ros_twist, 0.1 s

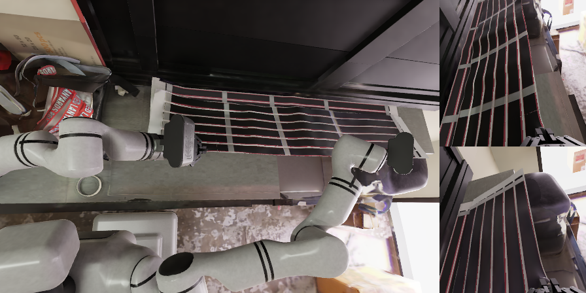R 263 -812 391, 13 -68 -73, -97 5 -22, 9. L 287 -291 389, 14 -67 -73, -97 4 -23, 9. Camera 146 -203 1001, 23 -22 -95, -5 -98 21

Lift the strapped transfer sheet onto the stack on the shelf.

right_twist: {linear: {x: 0.062, y: -0.016, z: -0.095}, angular: {x: -0.02, y: 0.01, z: -0.03}}
right_gripper: {position: 0.000}
left_twist: {linear: {x: 0.068, y: -0.014, z: -0.085}, angular: {x: -0.05, y: -0.02, z: -0.04}}
left_gripper: {position: 0.000}
